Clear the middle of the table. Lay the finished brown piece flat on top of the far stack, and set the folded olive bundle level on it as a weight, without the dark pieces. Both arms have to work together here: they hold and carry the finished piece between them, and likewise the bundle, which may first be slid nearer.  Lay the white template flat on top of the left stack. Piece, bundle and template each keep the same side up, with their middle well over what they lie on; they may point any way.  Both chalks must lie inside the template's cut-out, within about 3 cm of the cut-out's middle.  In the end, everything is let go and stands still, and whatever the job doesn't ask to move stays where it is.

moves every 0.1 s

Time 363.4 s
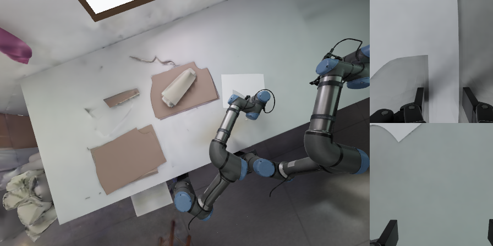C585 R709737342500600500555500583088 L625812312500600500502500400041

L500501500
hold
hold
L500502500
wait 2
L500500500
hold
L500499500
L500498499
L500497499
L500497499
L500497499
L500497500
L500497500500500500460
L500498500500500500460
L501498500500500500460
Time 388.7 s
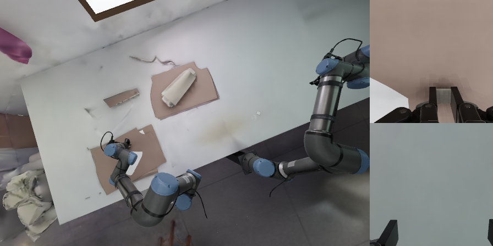C585 R709737342500600500555500583088 L384808228499600500520500598017

L501505500
L501504500
L501503500
L501502500
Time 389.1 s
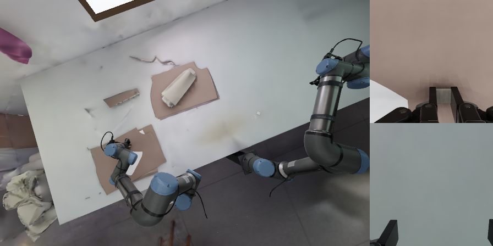C585 R709737342500600500555500583088 L384808228499600500520500598017

L501502500
hold
L501501500500500499520
L501500500500500499520
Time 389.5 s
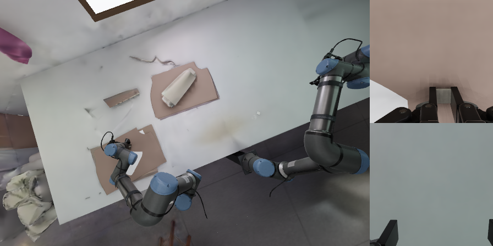C585 R709737342500600500555500583088 L384809228500600500520500598017

L501500500500500500520
L499499500500500500511
L501492500
L503484501
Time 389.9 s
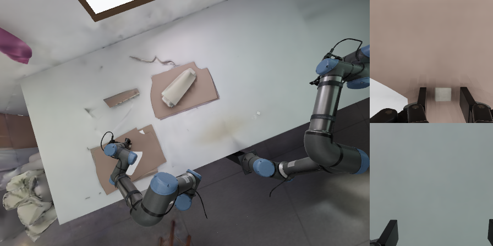C585 R709737342500600500555500583088 L385808228501600500520500598036

L514477504
L523475507
L535472509
L539471510
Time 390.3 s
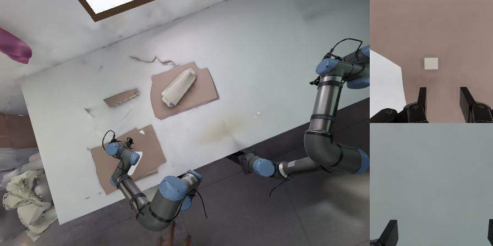C585 R709737342500600500555500583088 L393799230500600500520500598036

L542470511
L542471511
L537474509
L532478508
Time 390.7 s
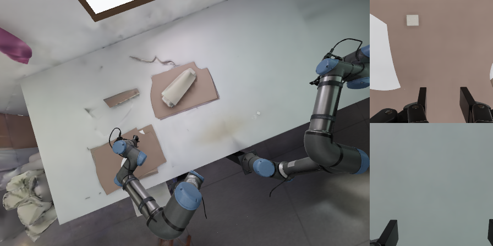C585 R709737342500600500555500583088 L407788234500600500520500598036

L518487505
L509495502
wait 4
L501499504
L503498516
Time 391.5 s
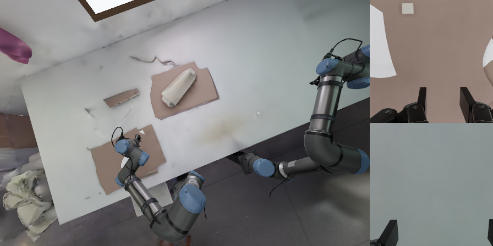C585 R709737342500600500555500583088 L411786236500600500520500598036

L507496534500501500500
L514495553500502500500
L523495570500503500500
L535495585500503500500
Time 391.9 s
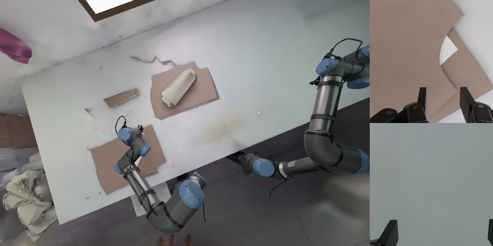C585 R709737342500600500555500583088 L417784256500600500522500597036

L549496598500504500500
L568498608500504500500
L588501613500505500500
L611504613499505500500
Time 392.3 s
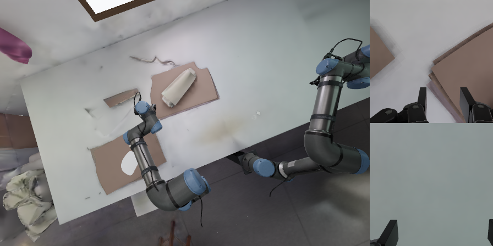C585 R709737342500600500555500583088 L444783295500600501528500596036

L577504570499503500500
L591507565499503500500
L617510566500504500500
L606508560500504500500
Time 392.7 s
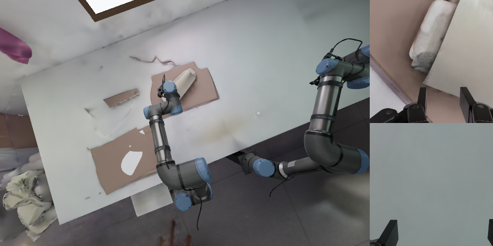C585 R709737342500600500555500583088 L476785319500600500532500595036

L615511546500503500500
L641515540499504500500
L626513534500504500500
L629516518500504500500
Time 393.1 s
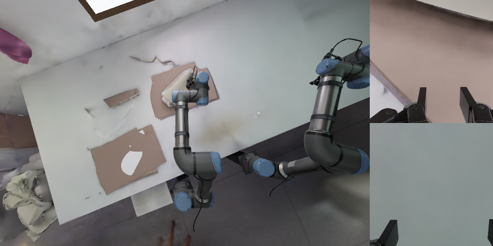C585 R709737342500600500555500583088 L526789334500600500536500593036

L648519504500503500500
L632516503500503500500
L625518488499503500500
L637521474499504500500
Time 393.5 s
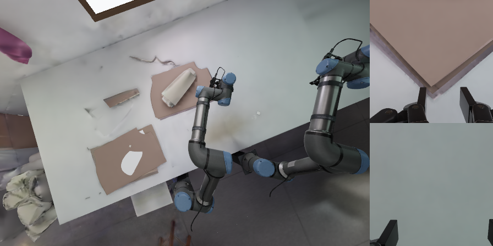C585 R709737342500600500555500583088 L574795333500600500540500592036

L622518476500503500500
L609519466500502500500
L612520455500503500500
L598516460500503500500
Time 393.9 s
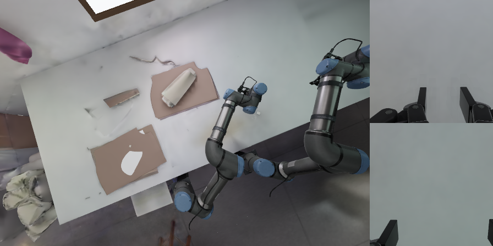C585 R709737342500600500555500583088 L620802319500600501544499590036

L582517457499502500500
L578516454499502500500
L594518441
L565515453
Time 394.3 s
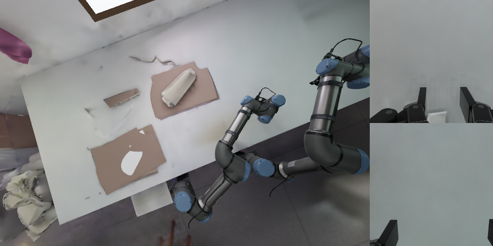C585 R709737342500600500555500583088 L648807302500600500546500589036

L538510471500501501500
L516506487
L503503497
L500502499
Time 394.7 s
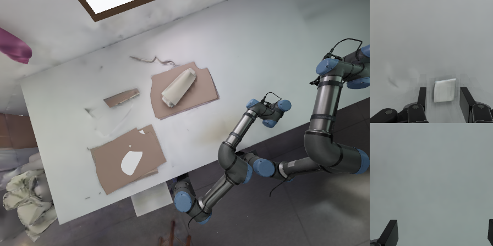C585 R709737342500600500555500583088 L655809296500600500547500588036

hold
hold
L499502500
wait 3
L500502500
L500502501
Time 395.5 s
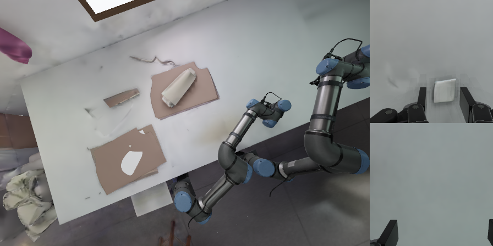C585 R709737342500600500555500583088 L655809296499600500547500588036

L500503501
L500502501
L500502501
L500502501
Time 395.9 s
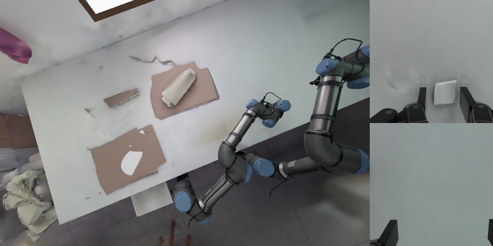C585 R709737342500600500555500583088 L655810296499600500547500588036

L500502502
L500502502
L500502501
L500501501
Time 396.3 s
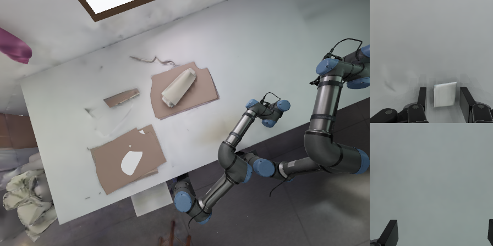C585 R709737342500600500555500583088 L655811297499600500547501588036

L500502501
hold
L500501501
hold
L499501501
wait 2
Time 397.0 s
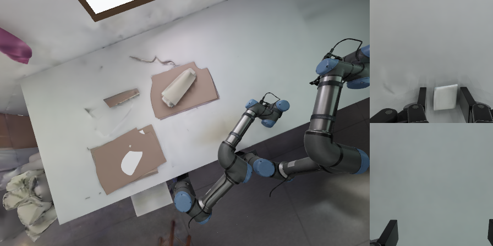C585 R709737342500600500555500583088 L655812297499600500547501588036

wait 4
L501498500
L501498500
hold
hold
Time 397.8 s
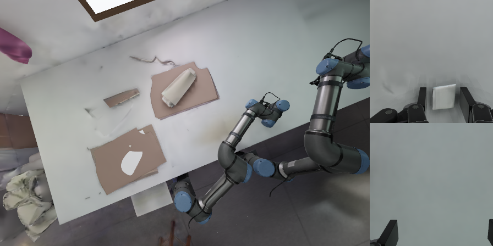C585 R709737342500600500555500583088 L655812297500600500547500588036

hold
hold
L500501500
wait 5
L499501499
hold
hold
L500500500
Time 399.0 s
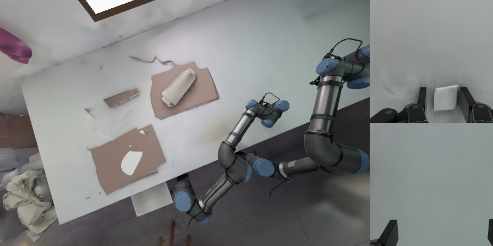C585 R709737342500600500555500583088 L655812297499600500547500588036

hold
hold
hold
hold
L500499500
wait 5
L500499500
hold
hold
hold
hold
L500500500500500500464
L500500500500500500464
L500500500500500500465
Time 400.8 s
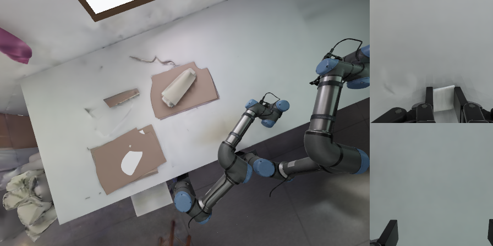C585 R709737342500600500555500583088 L655812297500600500547500588023

L500500500500500500478
L500500500500500500478
L500500500500500500477
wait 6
L497491499
L495482499
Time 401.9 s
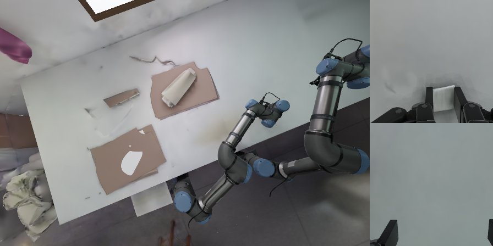C585 R709737342500600500555500583088 L655810297500600500547500588023

L481474495
L469472492
L456467488
L453466488
